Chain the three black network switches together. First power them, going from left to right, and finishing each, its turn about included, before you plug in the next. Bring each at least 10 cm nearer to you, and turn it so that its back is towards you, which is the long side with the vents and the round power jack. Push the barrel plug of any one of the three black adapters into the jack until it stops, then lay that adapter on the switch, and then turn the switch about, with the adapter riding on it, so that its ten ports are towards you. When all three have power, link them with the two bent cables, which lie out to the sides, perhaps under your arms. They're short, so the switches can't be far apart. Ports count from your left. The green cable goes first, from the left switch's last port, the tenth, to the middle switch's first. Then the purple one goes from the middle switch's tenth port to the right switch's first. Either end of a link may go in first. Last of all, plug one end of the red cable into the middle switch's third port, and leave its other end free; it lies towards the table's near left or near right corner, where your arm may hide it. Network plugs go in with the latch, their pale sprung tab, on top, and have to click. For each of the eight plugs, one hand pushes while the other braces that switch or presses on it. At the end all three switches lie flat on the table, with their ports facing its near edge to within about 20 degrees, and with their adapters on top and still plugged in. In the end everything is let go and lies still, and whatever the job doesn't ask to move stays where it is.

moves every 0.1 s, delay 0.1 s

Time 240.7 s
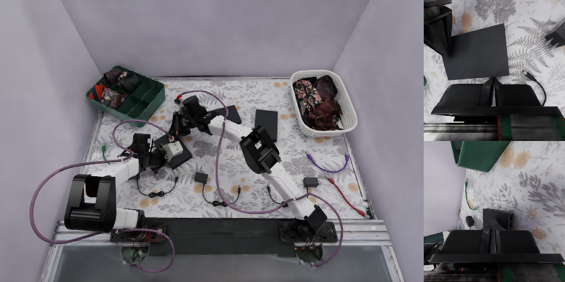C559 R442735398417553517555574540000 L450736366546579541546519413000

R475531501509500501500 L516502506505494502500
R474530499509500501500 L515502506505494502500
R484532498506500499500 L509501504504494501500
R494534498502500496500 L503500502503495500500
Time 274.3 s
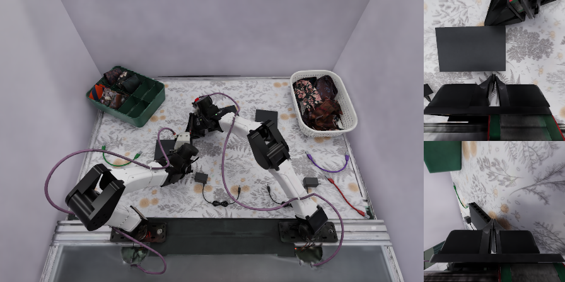C559 R461742397426566514567573511000 L465735364501574568600501498009

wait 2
R499501498498499500500 L502493511505498498493
R498502496497498500500 L504486521509496496493
R496505484493495500500 L505480529513495495493
R496513471489493498500 L506473535517494494493
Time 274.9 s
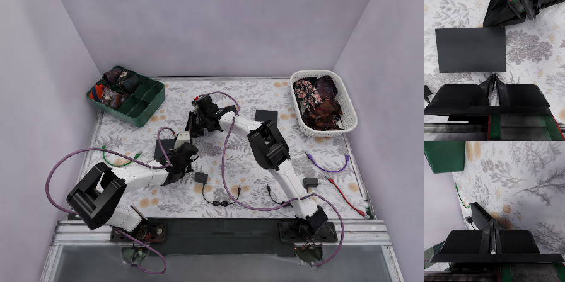C559 R460739398424564515565575513000 L465735366501573569600500499009

R498520464486492497500 L505473531515495494493
R499524457484491496500 L504473529515495495493
R500525457484491495500 L504473527514495495493
R500525459484491495500 L504473525513496496493
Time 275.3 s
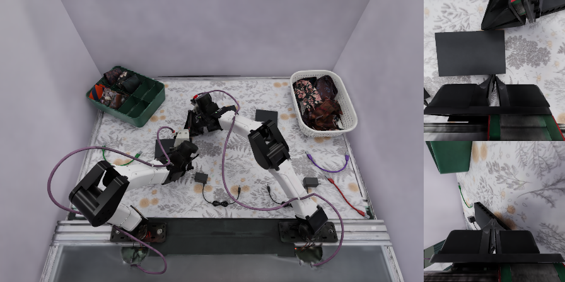C559 R459738398424563514565575513000 L466735367501572570600499500009

R500525459484492495500 L504473525513496496493
R500524459485492495500 L504473525513496495493
R500524459485492496500 L504473524513496496493
R500525459485492495500 L504473525513496495493
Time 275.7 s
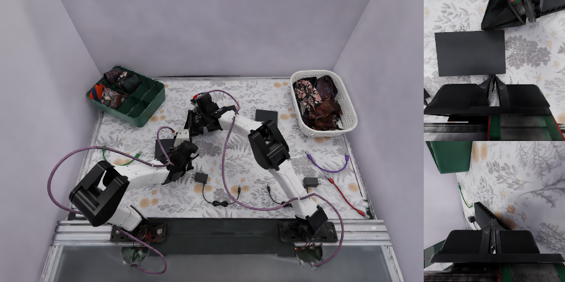C559 R459738398424563514565575513000 L466735367501572570600499500009

R500525459485492495500 L504473525513496496493
R500525459485492495500 L504473524513496496493
R502522472489495496500 L504478521511497497493
R503520482492497496500 L504481518509497497493
R503519487494498497500 L504483516508498498493
R503518490495499497500 L502487510505499499493
R503518492495499497500 L501491506503500500493
R504517494496500497500 L500494502501500501493
R504517495496500497500 L500496499500501501493
R504516496497500497500 L499497497499501502493
R504516498497501497500 L499499495498502502493
R505516498497501497500 L499500494497502502493
R504516501498501497500 L499500494497502502493
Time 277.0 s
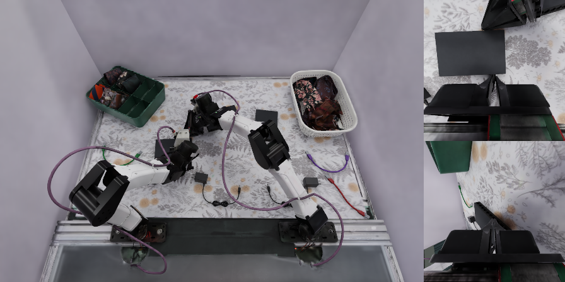C559 R459738398424563514565575513000 L465735367501572569600499500009

R504515504498501497500 L499500494498502502493
R504515506498501497500 L499500494498502502493
R504516506498501498500 L499500494498502502493
R505521504497501497500 L499500495498502502493
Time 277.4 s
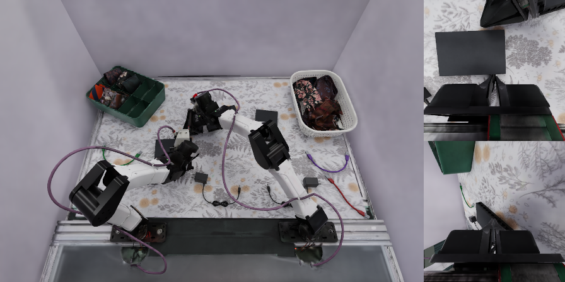C559 R458735399423562515564576514000 L465735367501572569600499500009

R506527501496500496500 L499500495498502502493
R506528500496500496500 L499500495498502501493
R506527500497500496500 L499500495
R506527500497501496500 L499500496
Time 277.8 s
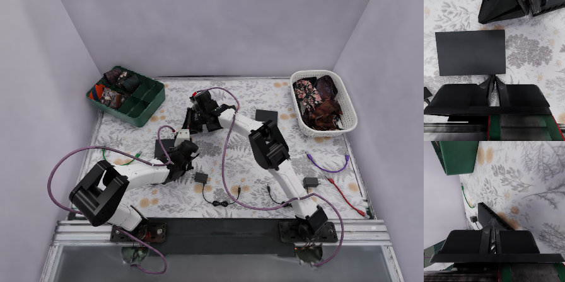C559 R458735399423563514564575514000 L465735367500573568600500499009

R505525500497501497500 L500500496
R504518500498501498500
R503510500
R503502501
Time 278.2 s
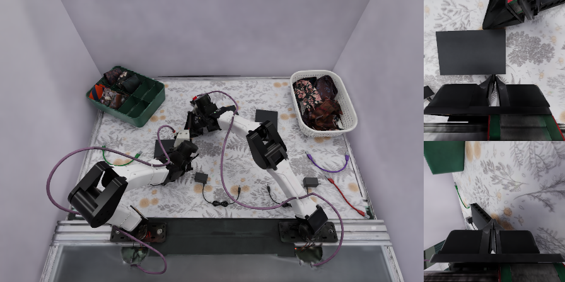C559 R459742398425565512566574511000 L465734366500574567600501498009

R502500501
R501498502
R500495504
R500495504
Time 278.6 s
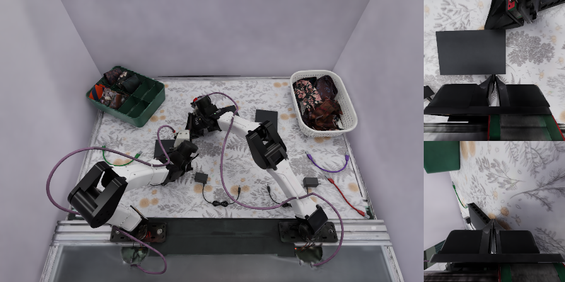C559 R460743398425566511567574511000 L465734366500574567600501498009

R500495503
R500495503
R500495502
R500495502
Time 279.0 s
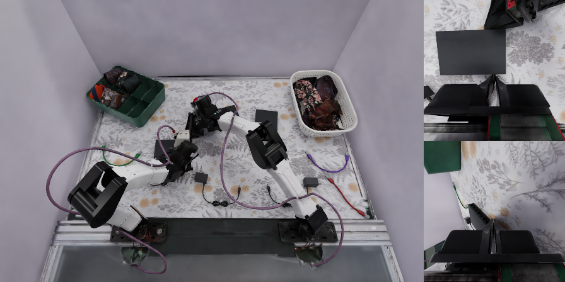C559 R460743398425565512566574511000 L465734366500574567600501498009

R500495501
R500496501
R500496501
R500496501
R500496501
R500496501
R500496500
R504494502 L500500501500500500540
R508492505 L500500500500500500540
R514487508 L499501500500500500540
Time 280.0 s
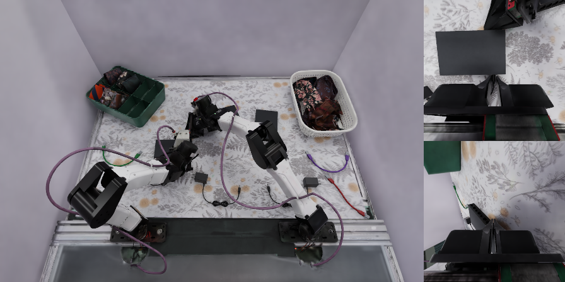C559 R460743399425565513567574511000 L465734366501573568600500498045

R520481510 L498502497499500501512
R519473507 L493492483494505505508
R517467503 L490481469489511509500
R517463491499498497500 L484472458485516511500
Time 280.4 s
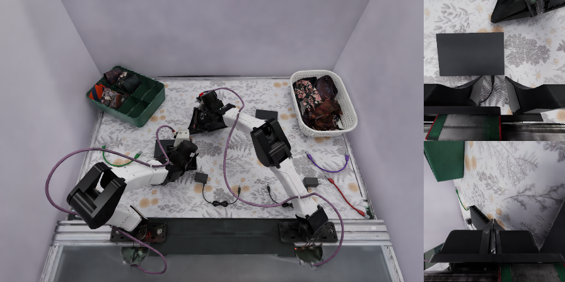C559 R467738404426565517567573510000 L464732365502574568600500497056

R517460481498498495500 L483468453482520513500
R524463472498499493500 L478477456481521514500
R531472467498501490500 L472489458480521515500
R536485466497502487500 L469497462480519515500
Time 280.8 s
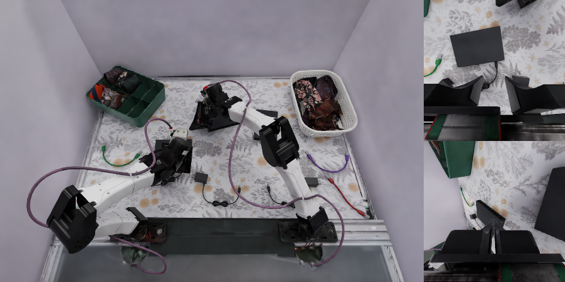C559 R473726400429568517570571510000 L461720356509579560598505479056

R537493468496503486500 L464499468481518513500
R539497469496504485500 L463497474483519511500
R539499468496504485500 L463496478485519509500
R540496468496505485500 L463496480486521508500
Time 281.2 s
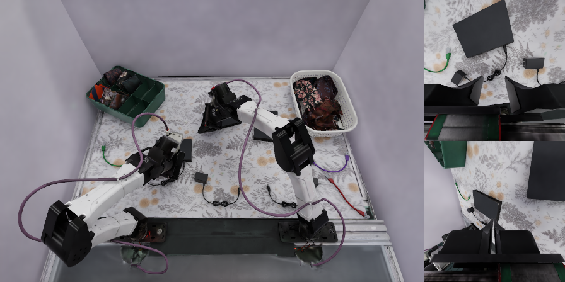C559 R484722391438576519578563506000 L450719350507587549594511467056

R540493469497505485500 L464496481486522507500
R539494470497505485500 L465497482486522506500
R541495469497505484500 L467499485486523505500
R542497467497505484500 L469501487486525503500
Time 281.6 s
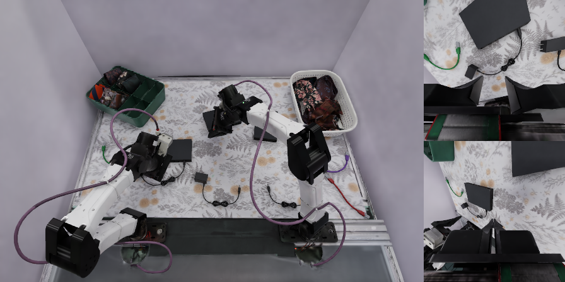C559 R495716383447582522584554501000 L438717348507592540588513454056

R541499467496505484500 L472503490486525502500
R530502475496503487500 L473509496485527501500
R518506484496501491500 L476513501486527500500
R509511490495500493500 L480513503487525499500
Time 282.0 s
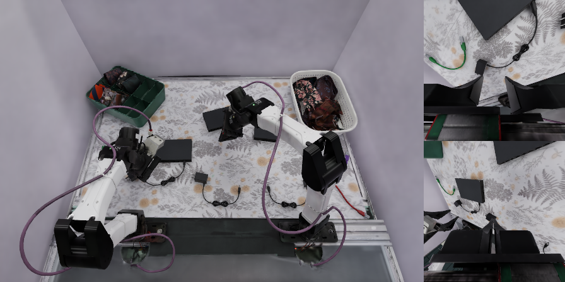C559 R504712377455586526588547498000 L427719348510596528579510439056

R506514491495499494500 L486512505490523498500
R505513491495499495500 L491509506492520497500
R503513492496499495500 L494509505493516497500
R503512493496499496500 L496508504494513496500
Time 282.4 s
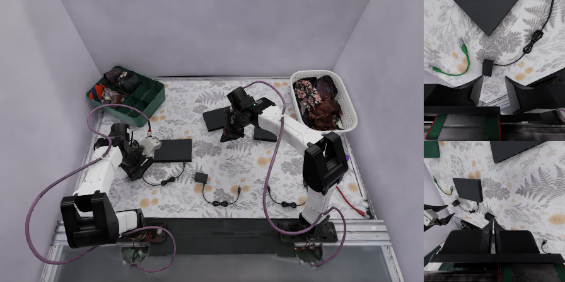C559 R506713376457587524589545497000 L422723351512597519568506427056

R502511495497499497500 L498507503495510496500
R501509497497499498500 L499505503496509496500
R500508499 L499504504496508496500
R499506500 L499505504496507496500
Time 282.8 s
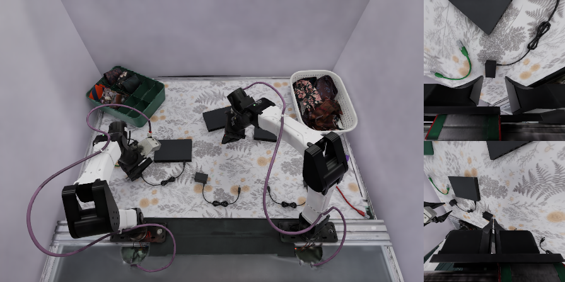C559 R507714375459589523590542496000 L420725352513598515562504421056

R498504501 L498505504495506496500
R498500501 L500504501496505496500
R498498501 L502502500496504496500
R498497501 L504500498497503496500
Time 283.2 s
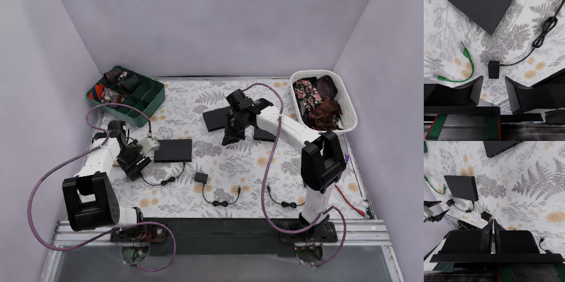C559 R507716375460589521591541496000 L418726354514598514559503419056

R498497501 L505500498497502496500
R498497501 L505500497497501495500
R498497501 L505501497496501495500
R498497501 L504501496496501496500
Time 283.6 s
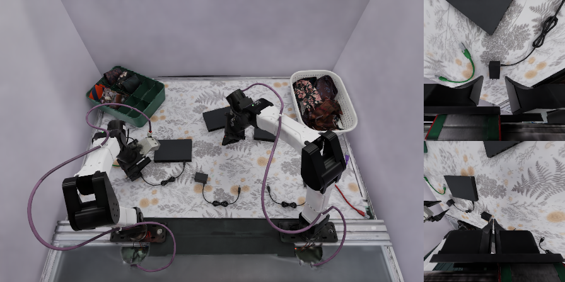C559 R507716375460589521591541496000 L418726355515598514558503419056

R499497501 L503501496497501497500
R499497501 L503501494497500498500
R499497501 L502500495
R499497501 L501500497
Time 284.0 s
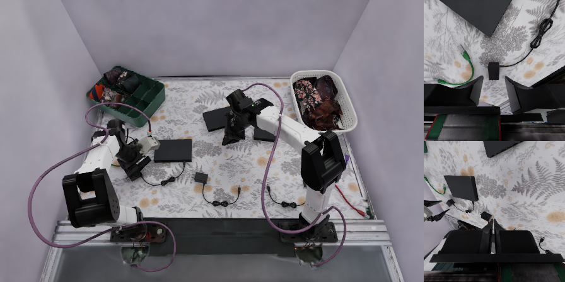C559 R507716375460589521591541496000 L419727354518598511557499418056

R499497501
R499497501
R499497501
R499498501
R499498501
R499498501
R499498501
R499498501
R499498501
R499498501
R499498501
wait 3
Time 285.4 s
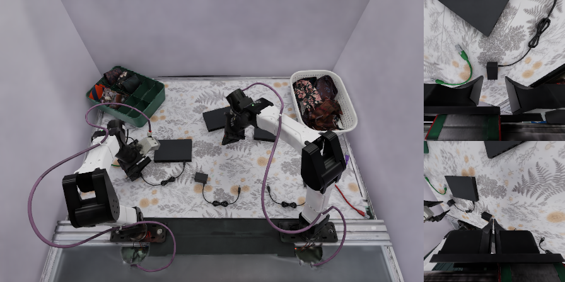C559 R507715375460589521591542496000 L419727354518598511558498418056

hold
L497508501
L495514501
L494519500
L495521497
L497520495
L498517496
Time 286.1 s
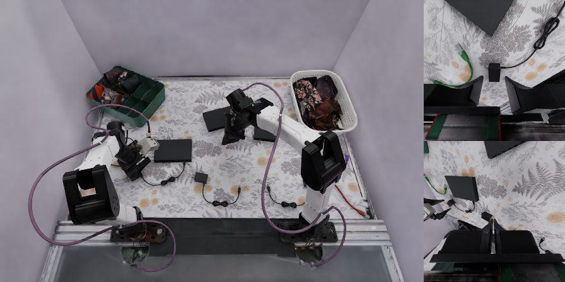C559 R507715375460589521591542496000 L418730354518598511559499419056

L499517497
L499517496
L499517495
L500516495
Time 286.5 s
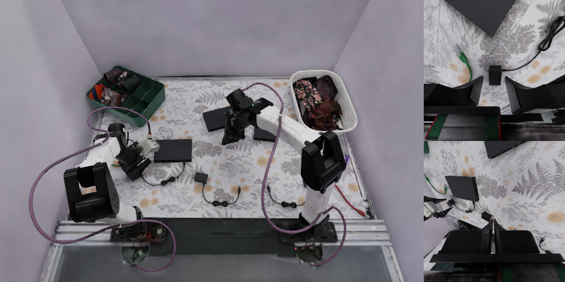C559 R507715375460589522591542496000 L418733355518598512559499419056

L500513495
L500510494
L500508494
L500508493
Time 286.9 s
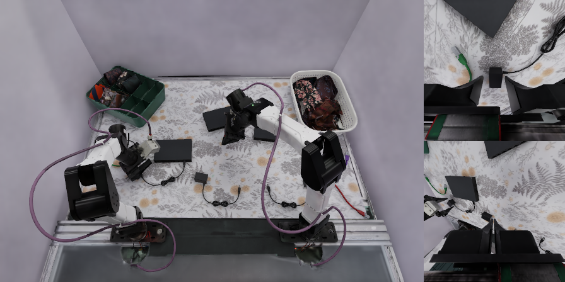C559 R507715375460589522591542496000 L418735355518598512559500419056

L500507493
L500508492
L500506493
L500504496
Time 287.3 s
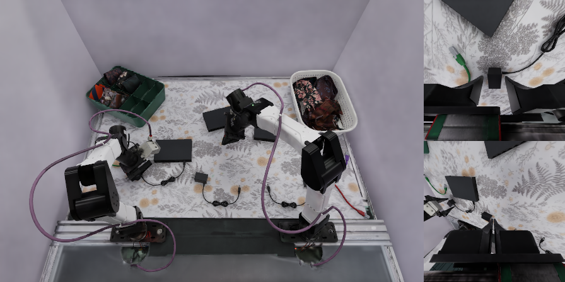C559 R507715375460589522591542496000 L418736354518598511558499419056

hold
hold
hold
hold
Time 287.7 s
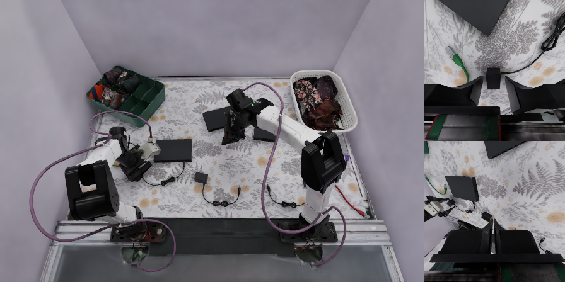C559 R507715375460589522591542496000 L418736354518598511558498418056

L500500499499500500460
L500500499499500500460
L500500500499500500460
L500500500500500500470
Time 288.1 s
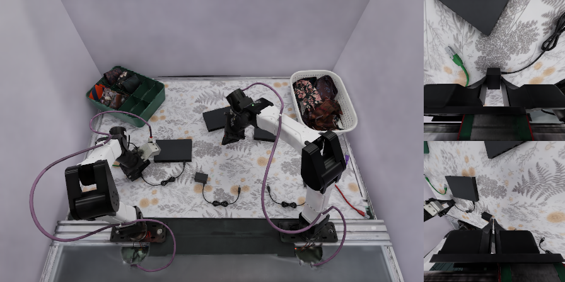C559 R507715375460589522591542496000 L418736354518598511558498418032

L500500501500500500470
L500500501500500500470
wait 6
L500494500
L500488500
L500477501
L500466502
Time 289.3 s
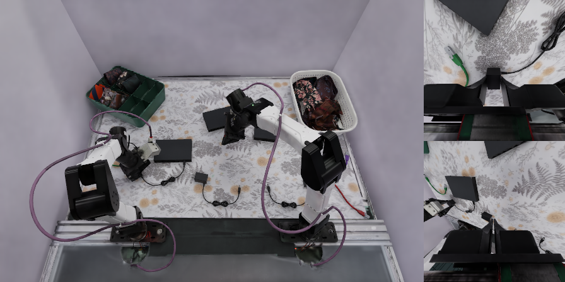C559 R507715375460589522591542496000 L418736353518598509558497418032

L509462510502504501490
L519462515502509501490
L530471519501514501490
L537480523500518501490
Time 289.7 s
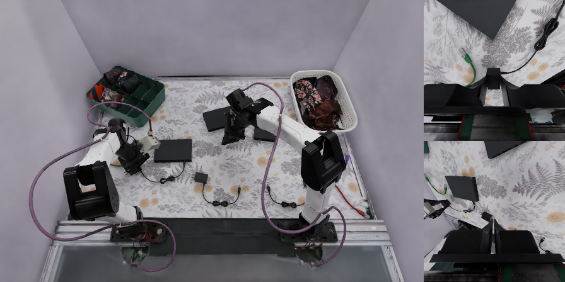C559 R507715375460589522591542496000 L421726359518598511552500414032

L534489520498516501490
L533495521498516501490
L533494523500516501490
L531492524501516501490
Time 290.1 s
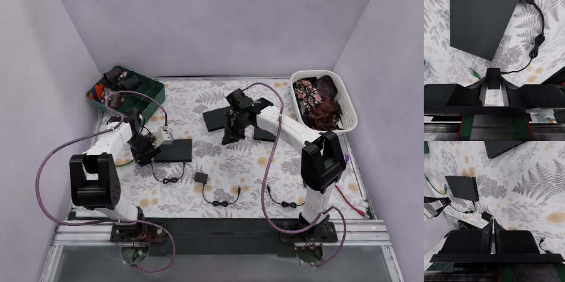C559 R507715375460589522591542496000 L432726366519598505536497407032

L533492526502517501490
L534492527502518500490
L531492524501517500490
L531493523501517500490
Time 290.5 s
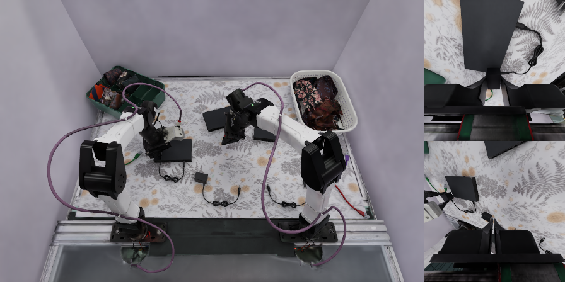C559 R507715375460589522591542496000 L442726375519598502520498402032

L529493519501516499490
L528493516501515499490
L525493513501514499490
L518493508501510499490
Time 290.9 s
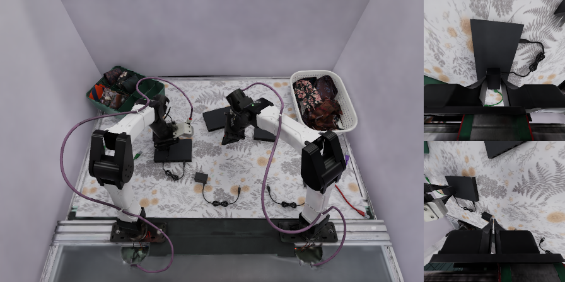C559 R507715375460589522591542496000 L449726381519598500507499400032

L512498503500507499490
L508501499500504499490
L508503499500503498490
L508504499
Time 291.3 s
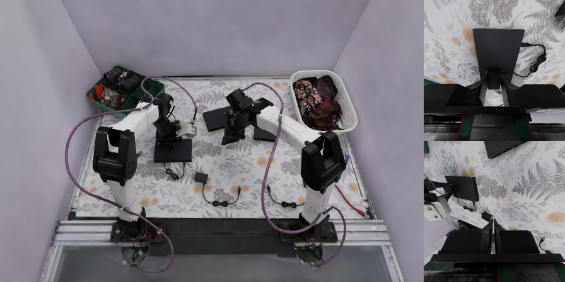C559 R507715375460589522591542496000 L450727382519598499503498400032

L508506499
L508508498
L507509497
L508507497
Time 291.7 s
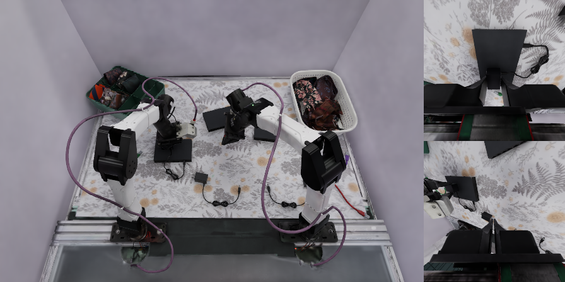C559 R507715375460589522591542496000 L451729382519598499502499400032

L508503498
L508500498
L508499498
L508499498
